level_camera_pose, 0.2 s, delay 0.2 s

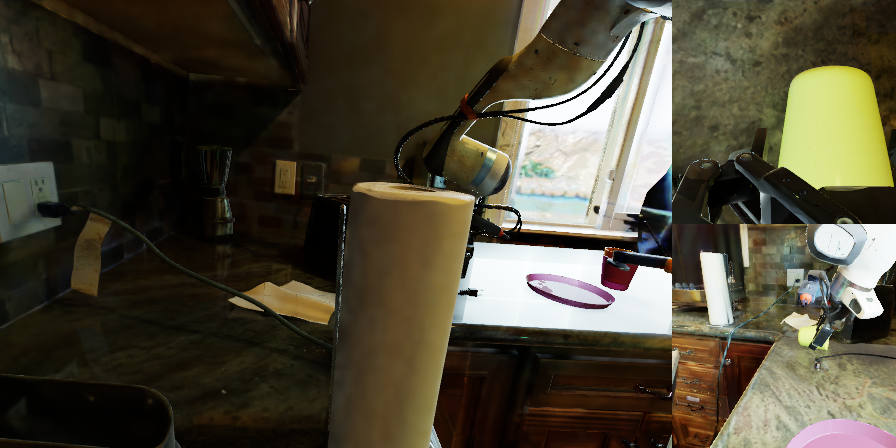R 224 280 691, -37 85 -37, -93 -35 12, 88. Camera 309, 2 22 97, 100 -8 0
R556570423463585463407465512088

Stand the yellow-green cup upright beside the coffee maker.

R556569422463585463407465513088
